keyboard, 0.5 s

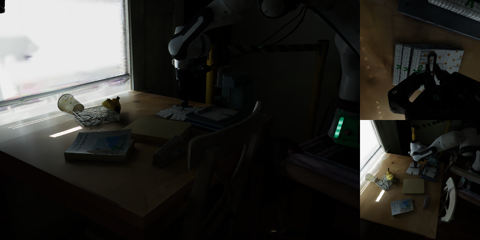R 22 395 1373, 1 100 0, -42 1 -91, 17. Camera 449, 0 33 95, 100 0 0

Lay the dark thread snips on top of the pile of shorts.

> d1 f12 x17
